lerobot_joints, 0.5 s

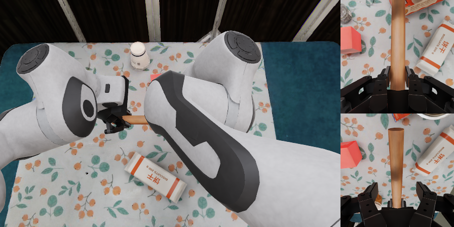R joints -3 -1 24 -134 31 137 43, 473 -5 219, 0 37 -93, -100 -2 0, 65. L joints -15 0 5 -140 -30 139 57, 472 115 175, 1 -33 -94, -100 -2 0, 25. Camera 236 -14 844, 36 0 -93, 2 -100 1
{"right_j1.pos": -3.0, "right_j2.pos": -0.9, "right_j3.pos": 24.4, "right_j4.pos": -134.1, "right_j5.pos": 31.3, "right_j6.pos": 137.0, "right_j7.pos": 42.6, "right_grip.pos": 77, "left_j1.pos": -15.1, "left_j2.pos": -0.5, "left_j3.pos": 5.3, "left_j4.pos": -140.2, "left_j5.pos": -30.3, "left_j6.pos": 139.5, "left_j7.pos": 57.4, "left_grip.pos": 29}

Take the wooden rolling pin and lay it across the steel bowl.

{"right_j1.pos": -3.0, "right_j2.pos": -0.9, "right_j3.pos": 24.4, "right_j4.pos": -134.1, "right_j5.pos": 31.3, "right_j6.pos": 137.0, "right_j7.pos": 42.6, "right_grip.pos": 77, "left_j1.pos": -15.8, "left_j2.pos": -1.0, "left_j3.pos": 5.8, "left_j4.pos": -140.5, "left_j5.pos": -30.0, "left_j6.pos": 139.3, "left_j7.pos": 56.8, "left_grip.pos": 0}
